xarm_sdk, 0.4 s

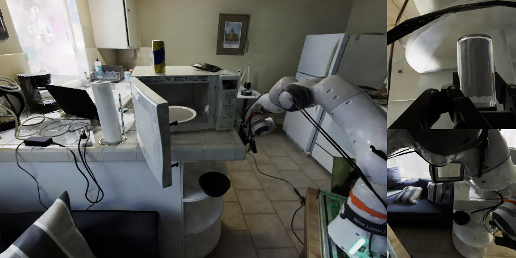R 620 -412 118, 71 27 -65, -34 94 3, 43. Camera 269 659 767, 45 -79 -42, -86 -51 2
arm.set_servo_cartesian([620.2, -411.5, 118.1, 177.8, 49.6, -162.1])
arm.set_gripper_position(419)

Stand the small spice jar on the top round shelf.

arm.set_servo_cartesian([668.3, -416.5, 82.7, 179.2, 59.9, -161.6])
arm.set_gripper_position(31)
